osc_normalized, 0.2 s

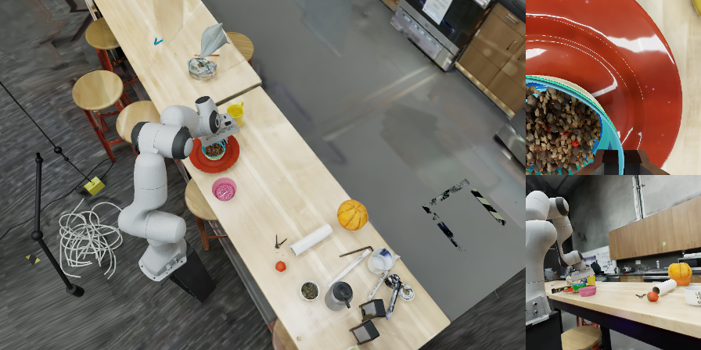R 548 171 65, 1 -35 -94, 88 -44 17, 3. Camera -101 -624 1684, 35 29 -89, 64 -77 0

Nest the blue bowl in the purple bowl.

[0.001, -0.001, 0.026, 0.007, 0.011, 0.001, 1.00]
